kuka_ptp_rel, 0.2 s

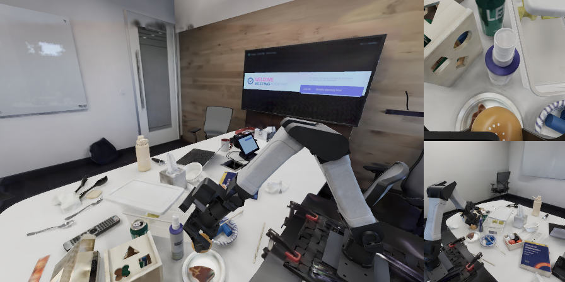R joints 30 122 65 1 4 6, 391 219 126, 53 23 -82, 39 -92 -1, 68. Camera 87 534 648, 62 -71 -34, -75 -66 3

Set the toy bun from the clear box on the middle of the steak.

PTP_REL {A1 1.71, A2 2.99, A3 -2.30, A4 5.25, A5 0.96, A6 1.31}
GRIP(27.1)
